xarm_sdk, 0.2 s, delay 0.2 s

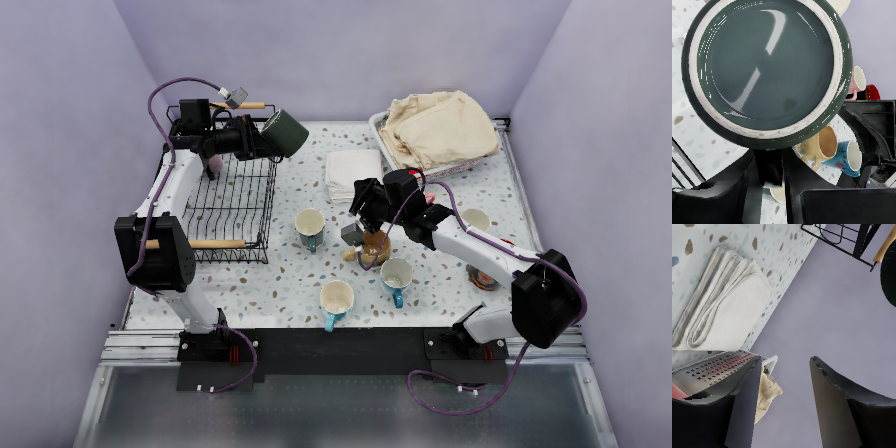R 340 -50 186, 53 64 -55, 21 53 82, 42. L 422 162 249, 46 -81 -37, -47 -57 67, 13. Camera -183 2 957, 49 1 -87, -1 -100 -1
right.set_servo_cartesian([340.2, -50.4, 186.4, 124.0, 8.6, 145.8])
right.set_gripper_position(417)
left.set_servo_cartesian([422.3, 162.1, 248.9, 118.9, -39.7, 10.1])
left.set_gripper_position(124)

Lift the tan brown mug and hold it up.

right.set_servo_cartesian([325.6, -58.4, 163.9, 137.0, 4.8, 141.8])
right.set_gripper_position(413)
left.set_servo_cartesian([437.6, 208.5, 246.4, 134.1, -45.2, 1.6])
left.set_gripper_position(0)
